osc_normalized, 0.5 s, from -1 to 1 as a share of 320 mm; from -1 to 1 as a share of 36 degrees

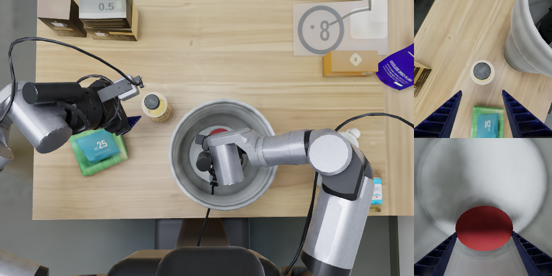R 323 -79 44, 10 -2 -99, 21 98 0, 91. L 406 154 293, 21 -46 -86, -91 -42 0, 67. Camera 278 -12 1111, 5 -2 -100, -1 -100 2

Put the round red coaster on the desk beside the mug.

[0.002, -0.027, 0.325, 0.010, 0.006, -0.410, -0.62, 0.000, 0.000, 0.000, 0.000, 0.000, 0.000, -0.27]
